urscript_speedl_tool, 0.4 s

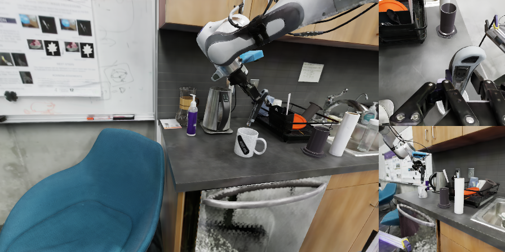R 288 163 724, 73 69 4, 6 0 -100, 38. Camera 408, 3 38 93, 100 -7 0

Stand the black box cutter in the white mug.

speedl(in_tool([-0.060, 0.004, 0.050, 0.00, 0.00, 0.00]), a=5)
rq_move(254)
